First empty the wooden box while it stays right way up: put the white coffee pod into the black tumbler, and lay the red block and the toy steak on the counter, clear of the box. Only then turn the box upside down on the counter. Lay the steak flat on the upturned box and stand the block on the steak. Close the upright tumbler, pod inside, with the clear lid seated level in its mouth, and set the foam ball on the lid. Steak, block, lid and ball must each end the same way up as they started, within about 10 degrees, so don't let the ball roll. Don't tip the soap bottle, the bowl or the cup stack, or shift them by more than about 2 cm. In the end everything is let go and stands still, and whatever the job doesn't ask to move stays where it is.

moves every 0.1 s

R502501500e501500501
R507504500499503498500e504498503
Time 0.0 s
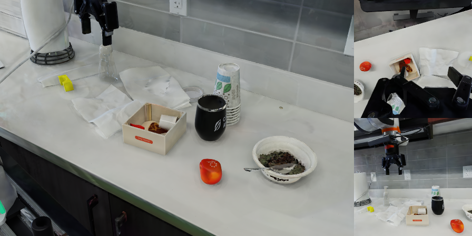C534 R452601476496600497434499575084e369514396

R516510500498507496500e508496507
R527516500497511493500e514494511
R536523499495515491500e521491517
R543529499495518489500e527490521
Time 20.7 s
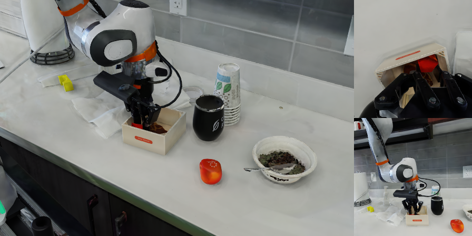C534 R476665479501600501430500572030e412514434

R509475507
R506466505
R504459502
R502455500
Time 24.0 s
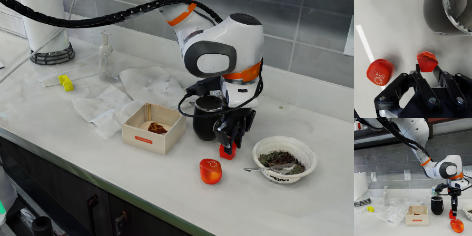C534 R536666457500600501571499570030e441532441

R504504500
R502502500
hold
hold
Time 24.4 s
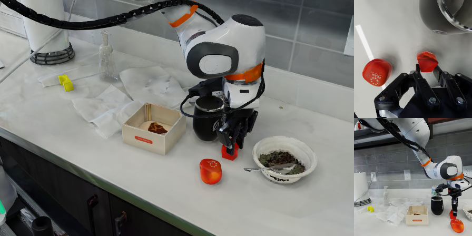C534 R538667458500600500572499569030e442534442

R498500498
R498500498
R498500498
R498500498
R498500498
R498500499
R498500499
R498500499499499500535
R498500499499499500535
R498500499500500500535
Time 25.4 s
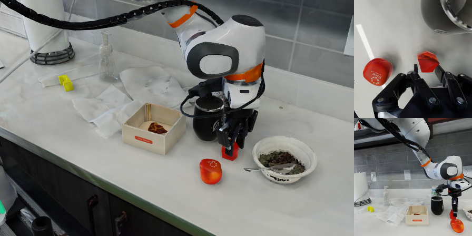C534 R537667457500600500571500570042e442534442

R499499500500500500527
R499488500500500500519
R499477501500500500510
R499465502501501500500
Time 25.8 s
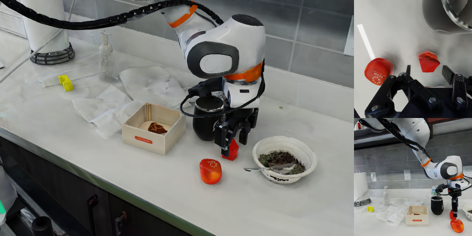C534 R537666457500600499571501570065e441533441

R498454503
R491444505503504500500
R484438507504506500500
R466440516505509501500
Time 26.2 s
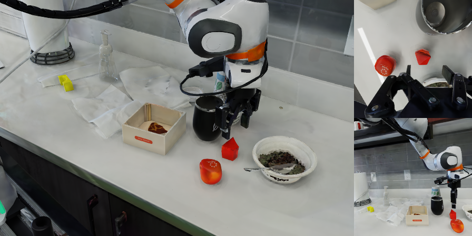C534 R537654459499600501574500568065e437528439

R449444523507511501500
R432457532508513502500
R420468537509515502500
R414483539510516502500
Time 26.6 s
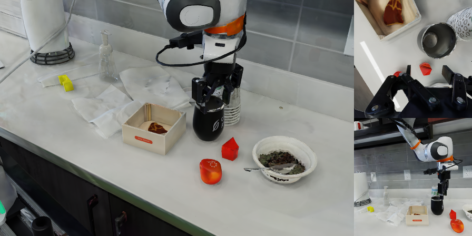C534 R521640468497600508583498556065e423518433

R412494540511517502500
R416507540512517501500
R420516539512516500500
R434524532511514500500
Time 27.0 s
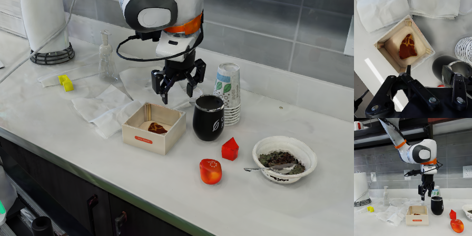C534 R497643480496599517590497543065e411513428

R446529525509512499500
R465526515507509499500
R479522508505507498500
R492513504504505498500
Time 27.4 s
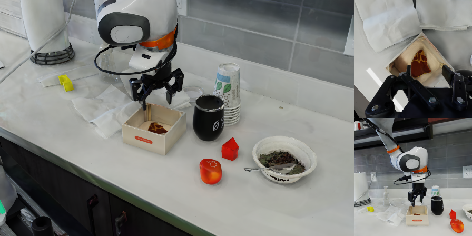C534 R485651485496598522593496536065e409512429

R499507503503503498500
R502503503503501498500
R502501503503501497500
R503501503502500497500
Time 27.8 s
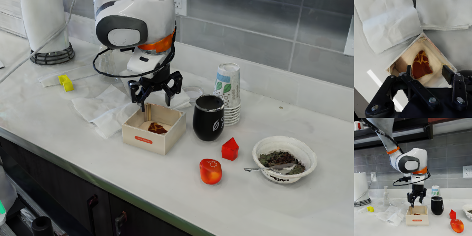C534 R485652485496597523594496534065e409512429

R502501503502500497500
R501501502
hold
hold
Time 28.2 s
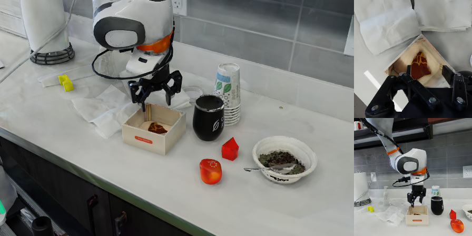C534 R485652486498597524594493534065e409512430

hold
hold
hold
hold
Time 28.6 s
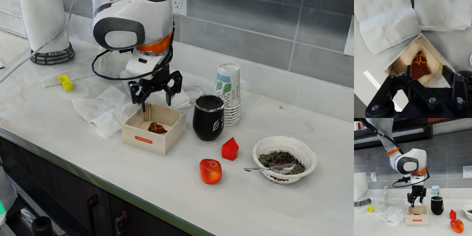C534 R485652485499597524594493534065e409512430

hold
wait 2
R500509500
R501518500501499501500
R501528500
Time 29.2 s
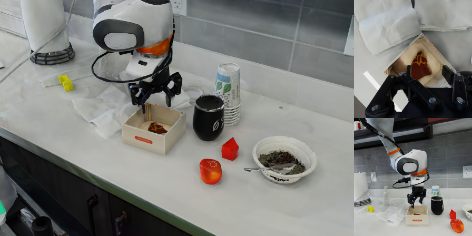C534 R485654485498597525594493534065e410513431

R501535500
R502535502
R503533504
R504526506
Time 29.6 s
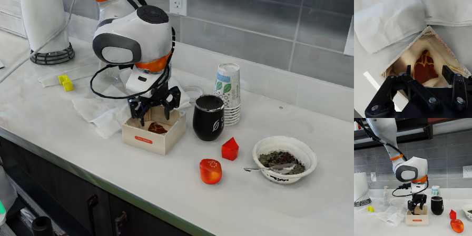C534 R484664484498597525594493535065e415516437

R505521506
R506517505
R506514505
R506513504
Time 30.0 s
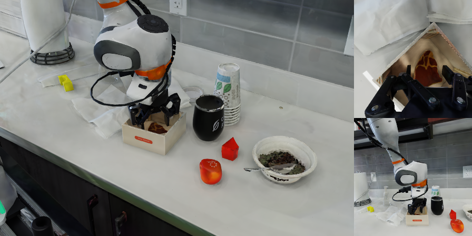C534 R484669484498597524593494535065e419518440

R506513504
R505509504
R505506504
R505503504
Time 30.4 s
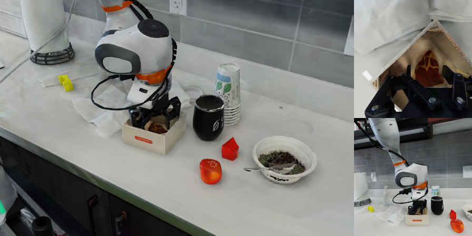C534 R484672484498597524593494535065e420519442

R504501504
R504501503
R504501504
R504501503
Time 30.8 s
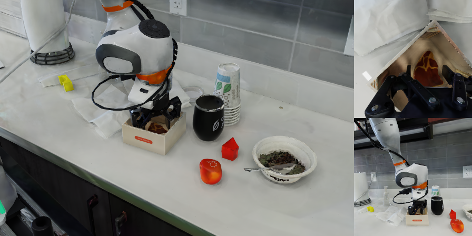C534 R485672485498597525593493535065e421520442

R503501502
hold
hold
hold
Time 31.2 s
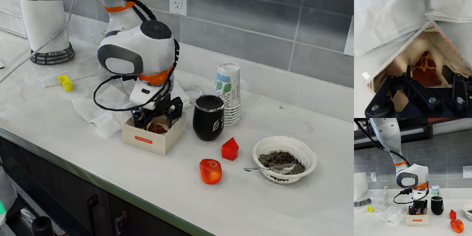C534 R486672485498597525594493535065e422520442

hold
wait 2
R499499500500500500460
R499498500500500500460
R499498500500500500460
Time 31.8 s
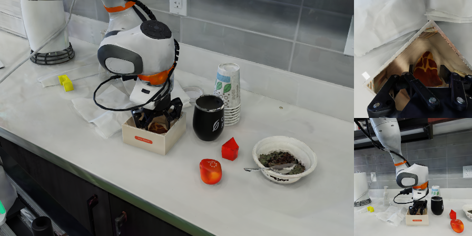C534 R486672485498597525594493535056e422520442

R499499500500500500460
R499489500500500500460
R499479500500500500460
R499466500
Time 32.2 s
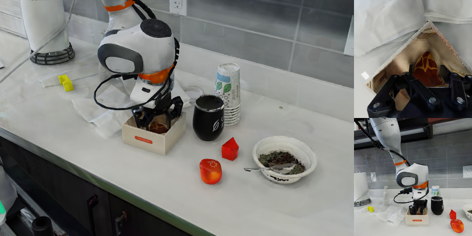C534 R487670486498597525593492535056e421519441

R497457499
R493452497
R490451496
R484457496499500502490
